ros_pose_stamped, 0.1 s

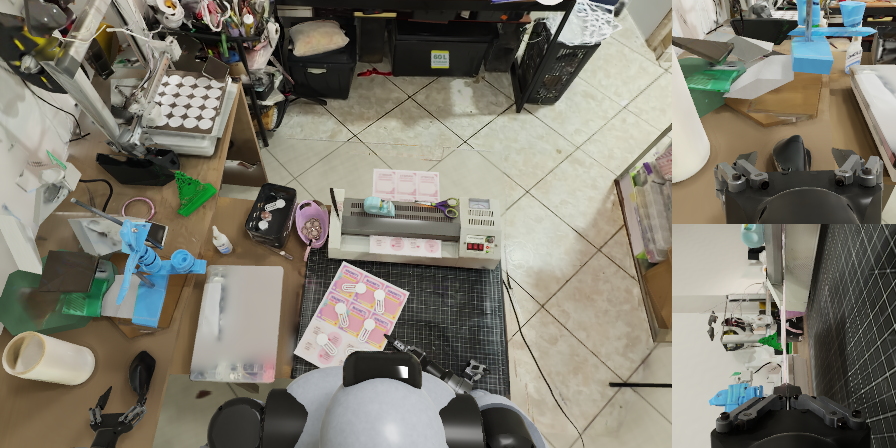R 248 -66 72, 61 79 -1, -1 0 -100, 2. L 100 589 102, 86 6 -51, 8 -100 0, 85. Camera -16 42 1273, 45 3 -89, 2 -100 -2
right_pose: {position: {x: 0.2476, y: -0.0662, z: 0.0721}, orientation: {x: -0.671, y: 0.232, z: -0.228, w: 0.666}}
right_gripper: {position: 0.0015}
left_pose: {position: {x: 0.1003, y: 0.5890, z: 0.1024}, orientation: {x: -0.867, y: -0.034, z: -0.497, w: 0.018}}
left_gripper: {position: 0.0855}

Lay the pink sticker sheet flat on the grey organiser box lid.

right_pose: {position: {x: 0.2541, y: -0.0308, z: 0.0744}, orientation: {x: -0.677, y: 0.214, z: -0.211, w: 0.672}}
right_gripper: {position: 0.0000}
left_pose: {position: {x: 0.1004, y: 0.5890, z: 0.1023}, orientation: {x: -0.867, y: -0.034, z: -0.497, w: 0.017}}
left_gripper: {position: 0.0861}
